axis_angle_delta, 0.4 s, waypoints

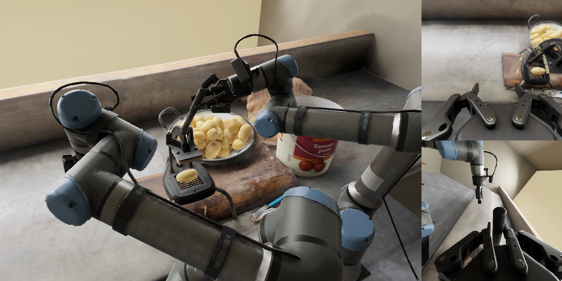R 411 46 546, 18 94 -28, 86 -1 50, 29. L 368 369 439, 49 2 -87, 1 -100 -1, 88. Camera -308 346 980, 72 -35 -60, -43 -90 0

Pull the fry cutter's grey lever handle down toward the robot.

right position: -4.5 -0.1 -5.0; rotation: -0.01 -1.00 0.00 12.2; gripper: 2.9
